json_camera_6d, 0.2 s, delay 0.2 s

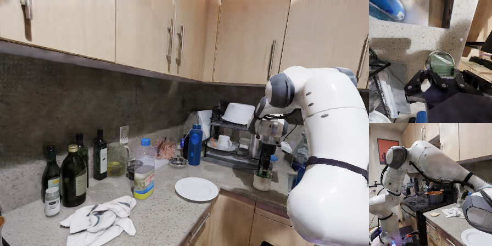R 450 274 1008, -8 98 17, -42 13 -90, 55. Camera 502, 8 -98 -17
{"arm": {"position": [0.450, 0.274, 1.008], "rotation": [0.906, 0.143, -0.399, -0.416, 0.126, -0.900], "gripper": 0.055}}

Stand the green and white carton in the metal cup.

{"arm": {"position": [0.450, 0.274, 1.007], "rotation": [0.906, 0.143, -0.399, -0.416, 0.125, -0.901], "gripper": 0.088}}
